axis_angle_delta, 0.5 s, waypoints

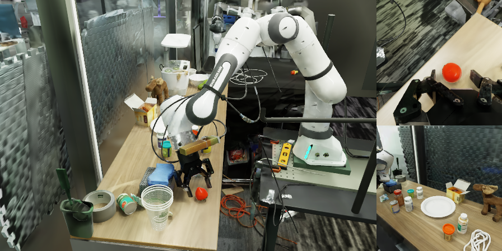R 393 464 29, -44 35 -83, 64 77 -1, 74. Camera 201 1320 769, 23 -85 -48, -96 -27 0

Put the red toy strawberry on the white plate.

position: -0.3 0.0 -0.7; rotation: -0.02 -1.00 -0.01 1.6; gripper: 7.0
